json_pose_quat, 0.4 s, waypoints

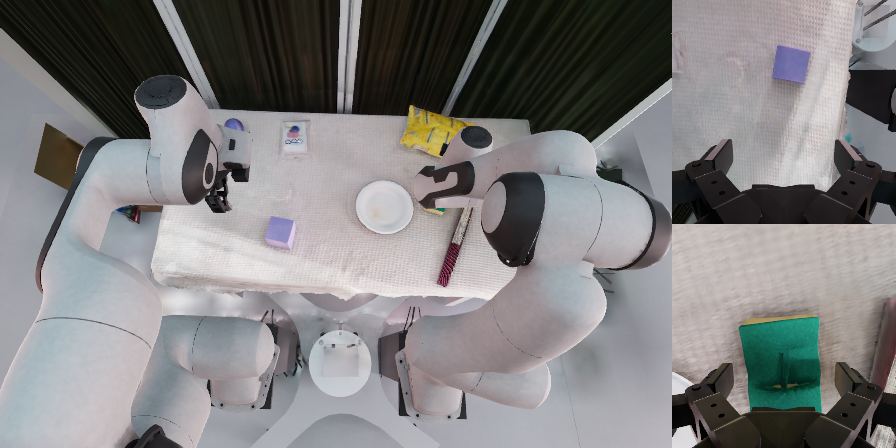R 471 -286 28, 1 -1 -100, -28 -96 0, 85. L 332 257 317, 2 -2 -100, -100 -3 -2, 85. Camera -1 10 1060, 33 1 -94, 5 -100 1
{"right": {"position": [0.471, -0.286, 0.028], "rotation": [0.002, 0.990, -0.140, 0.005], "gripper": 0.085}, "left": {"position": [0.332, 0.257, 0.317], "rotation": [0.001, -0.718, 0.696, -0.012], "gripper": 0.085}}

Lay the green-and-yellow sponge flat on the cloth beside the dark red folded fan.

{"right": {"position": [0.469, -0.285, 0.121], "rotation": [0.001, 0.990, -0.140, 0.000]}}
